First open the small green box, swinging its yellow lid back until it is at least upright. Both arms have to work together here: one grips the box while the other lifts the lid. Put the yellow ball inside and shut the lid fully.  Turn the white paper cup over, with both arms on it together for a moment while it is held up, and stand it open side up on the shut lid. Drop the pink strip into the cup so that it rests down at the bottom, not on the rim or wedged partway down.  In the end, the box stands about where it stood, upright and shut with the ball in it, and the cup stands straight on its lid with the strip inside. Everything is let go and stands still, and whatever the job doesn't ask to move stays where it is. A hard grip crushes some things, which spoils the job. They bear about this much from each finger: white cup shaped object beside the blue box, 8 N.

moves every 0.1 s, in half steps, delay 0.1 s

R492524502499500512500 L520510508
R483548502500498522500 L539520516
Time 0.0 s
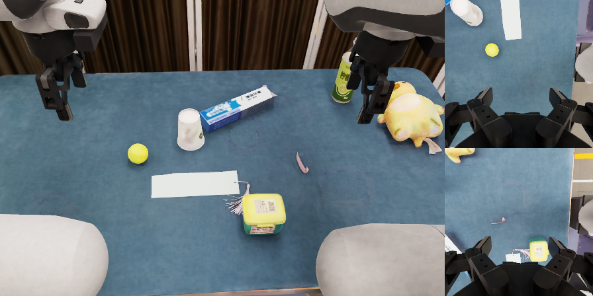C550 R562617375501600500500500400085e561531257 L434618373500600497500497400085e436531257

R475568504500498531500 L564534524
R471584505498496537500 L582548530
R469588504498496537500 L589558531
R469586504497496535500 L592562532
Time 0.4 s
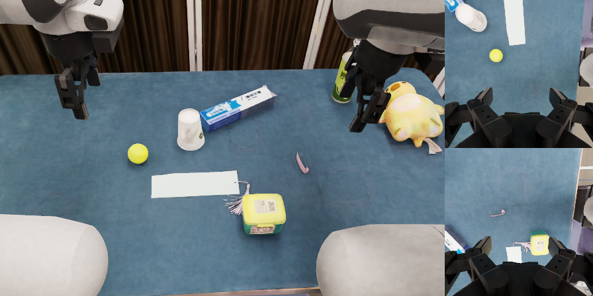C550 R559624375488599500500500400085e563530259 L441620376499600499499499400085e436530260

R470584504497496535500 L590562533
R470582502499496534500 L591562535496498497500
R479564502499498525500 L568546529
R479564497499498525500 L569544530
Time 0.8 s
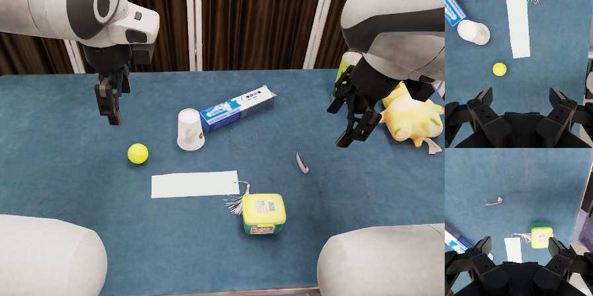C550 R556634375471596499501499400085e567528264 L454628380499600499499499400085e436527268

R478566491500498527500 L572542533
R474572488500498531500 L586546538499496498500
R481562489499498525500 L571538530
R483566484498498523500 L575542530
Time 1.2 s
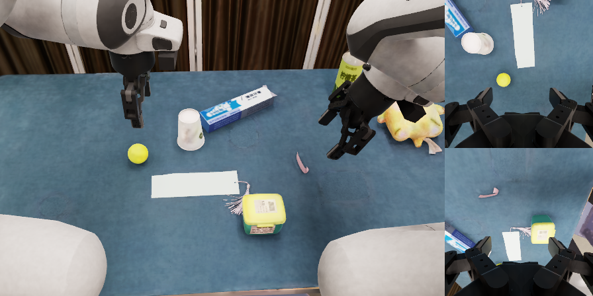C550 R552641374459591499502499400085e570527270 L462633384499600500499500400085e438525276

R481568480499498525500 L577544533
R479576475501496529500 L586550538
R485564479500498522500 L572542531496498496500
R487566470500498522500 L577546529496498496500
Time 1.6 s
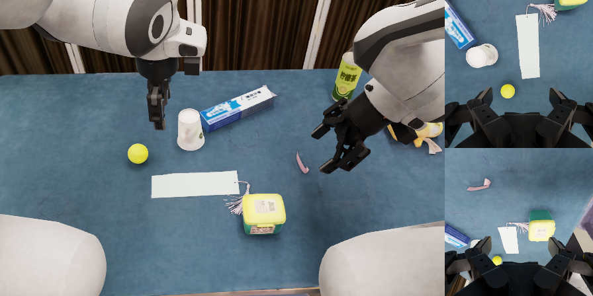C550 R550649371447585498503499400085e573526276 L472637388498600501499501400085e440524284

R486568467498498523500 L580548530
R482576460500498527500 L589552531
R487564466499498521500 L573544526497498499500
R490568462498498519500 L576546522500498500500
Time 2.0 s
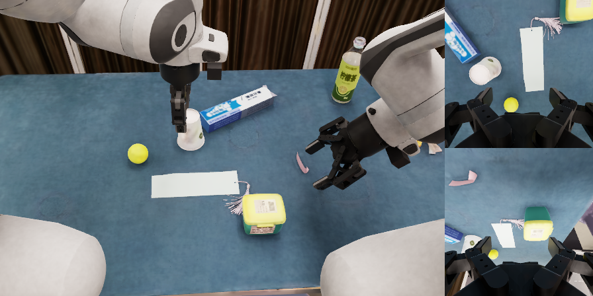C550 R547656366436577498503500400085e574525283 L482643391500600501499501400085e442523293

R489568461499496521500 L579548519503498501500
R484574454499496525500 L588552519504498500500
R489560461497496521500 L570544514
R493556463496496518500 L573546504505498502500
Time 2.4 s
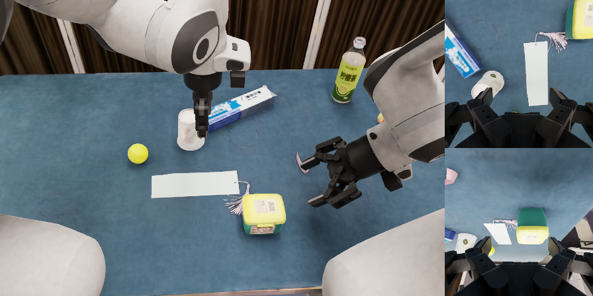C550 R545664361428569499503501400085e574524293 L493648393500600503500503400085e445524301

R494548470496496515500 L574546496510498502500
R492544475497496517500 L583550487512498501500
R495534485497496513500 L567540487509498500500
R500526491497496508500 L563538469513498500500
